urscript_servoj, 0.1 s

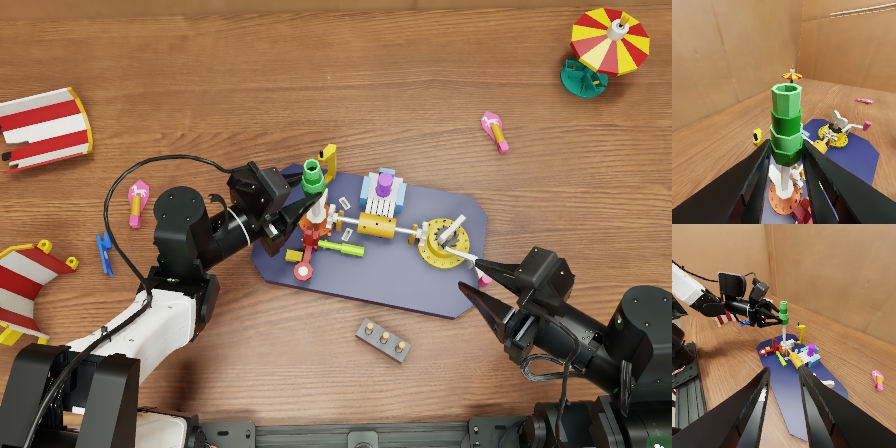R joints 2 21 30 -33 -45 -17, 183 -126 253, 62 72 -30, 76 -65 -1, 30. L joints -10 84 24 47 45 10, 331 71 173, 56 -82 -16, -83 -56 0, 32. Camera 30 36 886, 33 -1 -94, -2 -100 0
servoj([0.0291, 0.3681, 0.5213, -0.5843, -0.7836, -0.3000]) # right
rq_move(171) # right
servoj([-0.1760, 1.4713, 0.4239, 0.8128, 0.7888, 0.1771]) # left
rq_move(166) # left

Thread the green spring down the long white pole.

servoj([-0.1724, 1.5429, 0.4047, 0.8983, 0.7971, 0.1781]) # left
rq_move(254) # left
